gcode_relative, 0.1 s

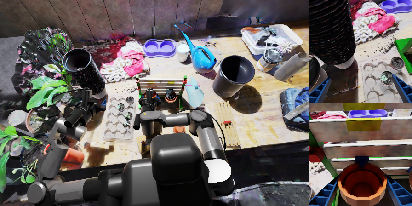R 513 26 116, 85 -11 -52, -12 -99 0, 77. L 455 340 237, 78 -17 -60, -23 -97 -2, 101. Camera 19 30 1137, 39 -2 -92, -9 -100 -2

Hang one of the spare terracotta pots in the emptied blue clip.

T1 G91 G1 X-0.3 Y-0.1 Z-1.8 A-0.3 B-2.7 C0.1 S36.2
